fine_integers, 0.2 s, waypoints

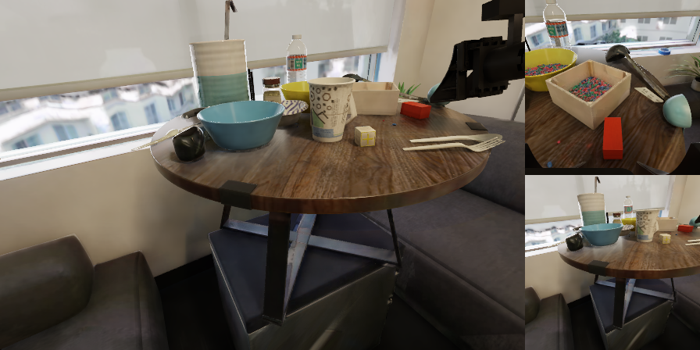R 443 -143 56, 92 -28 -28, -29 -96 0, 54. Camera 207 493 189, 74 -48 -47, -57 -82 -6
44326,-14347,5588,23545,-3544,17650,5436

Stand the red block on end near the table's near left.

46398,-15005,5026,23349,-3532,17893,5430
